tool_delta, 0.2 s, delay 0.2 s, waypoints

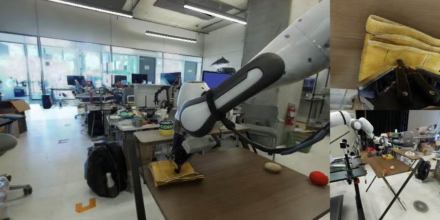R 60 337 573, -10 99 14, -84 -1 -54, 0. Camera 367, 1 18 98, 100 -4 0

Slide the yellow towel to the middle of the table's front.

R565457482499502501500
